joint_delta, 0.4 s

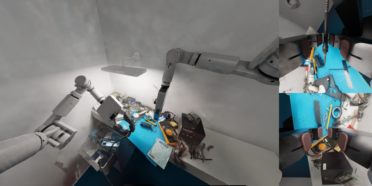R joints 29 87 -15 -55 121 93 -13, 486 -141 104, 3 6 -100, 87 -49 0, 29. L joints -142 -81 121 -83 -100 105 112, 368 45 105, -49 -73 -49, -26 65 -71, 25. Torso joints 97. Base. Camera 53 -1 580, 87 -1 -50, 0 -100 0

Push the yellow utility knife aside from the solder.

R485528495532494508495499 L500500500500500500500499 B500500500
